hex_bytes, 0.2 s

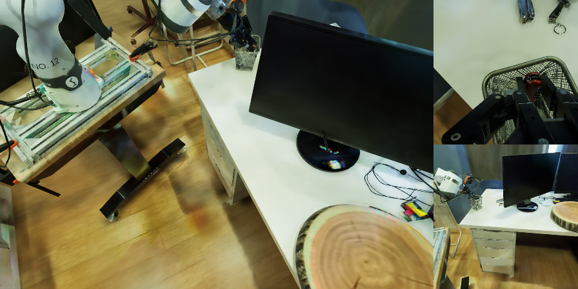R 124 627 733, 67 71 -20, -36 7 -93, 26. Camera 733, -1 89 45, 100 1 0

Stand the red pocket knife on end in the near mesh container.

8018068068037FA8048A0
